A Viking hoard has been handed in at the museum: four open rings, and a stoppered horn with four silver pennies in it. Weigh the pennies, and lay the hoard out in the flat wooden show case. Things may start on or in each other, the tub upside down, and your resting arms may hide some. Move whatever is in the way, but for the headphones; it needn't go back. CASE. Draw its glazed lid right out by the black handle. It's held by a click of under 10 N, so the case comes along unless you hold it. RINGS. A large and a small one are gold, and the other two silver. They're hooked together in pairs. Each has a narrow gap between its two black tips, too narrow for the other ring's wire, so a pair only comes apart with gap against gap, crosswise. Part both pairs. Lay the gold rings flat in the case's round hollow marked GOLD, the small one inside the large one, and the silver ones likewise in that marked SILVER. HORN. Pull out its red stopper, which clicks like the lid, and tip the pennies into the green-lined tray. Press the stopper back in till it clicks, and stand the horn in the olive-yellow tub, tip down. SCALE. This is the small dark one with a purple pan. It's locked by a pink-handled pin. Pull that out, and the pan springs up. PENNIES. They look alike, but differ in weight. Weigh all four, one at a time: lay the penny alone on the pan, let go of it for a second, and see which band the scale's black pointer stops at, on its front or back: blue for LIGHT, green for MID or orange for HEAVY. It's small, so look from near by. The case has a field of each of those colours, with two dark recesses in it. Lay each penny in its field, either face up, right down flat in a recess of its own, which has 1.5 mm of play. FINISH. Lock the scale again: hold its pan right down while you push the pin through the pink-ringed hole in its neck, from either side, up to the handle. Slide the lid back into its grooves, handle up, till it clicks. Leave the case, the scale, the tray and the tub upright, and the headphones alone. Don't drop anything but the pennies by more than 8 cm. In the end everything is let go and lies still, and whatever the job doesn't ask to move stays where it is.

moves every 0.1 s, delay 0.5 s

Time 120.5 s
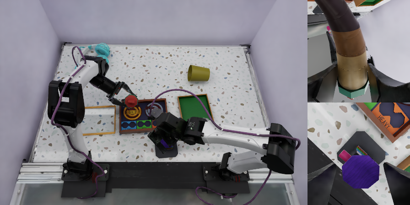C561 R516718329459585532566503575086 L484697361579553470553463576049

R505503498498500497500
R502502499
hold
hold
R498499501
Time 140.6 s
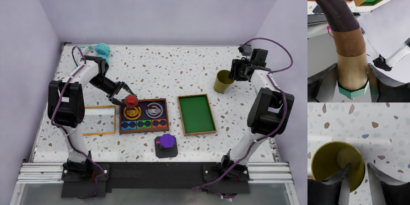C561 R606716413490572568599508507030 L484697361579553470553463576049

R503461487 L535504519513494497490
R498471484503504503500 L536505521514494498490
R493481481503507507500 L537506524515493498490
R489485478503509511500 L543508526518492499490
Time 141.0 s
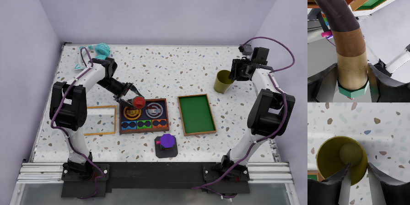C561 R605713411489574566599509507030 L493699362579555473553461575049

R491490480502509510500 L536505521516494499490
R488491483503509511506 L538504523517493499490
R486492483504510512506 L539504527518492498490
R482493480504511514500 L544507529519491498490
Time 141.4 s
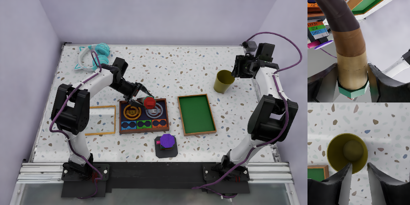C561 R605704408489573568599509507030 L504702364581556480550455574049

R486490486505510511500 L536507525516493498490
R486487488506510511500 L538510525516493498490
R485489488506511512500 L540513528516491499490
R482493483506512514500 L547514531518491499490
